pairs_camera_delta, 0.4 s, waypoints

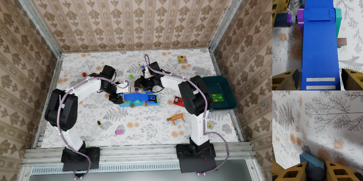R 4 -24 1021, -70 22 68, 71 33 63, 21. L -76 36 968, 56 39 73, 5 87 -50, 55. Camera 939, -2 -49 -87

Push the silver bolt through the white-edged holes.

R: position x=+1 y=-2 z=+0 rotation rx=+0.6 ry=+0.5 rz=-0.1 grip=-3 | L: position x=-16 y=-13 z=-22 rotation rx=+0.2 ry=+0.6 rz=-0.2 grip=+1
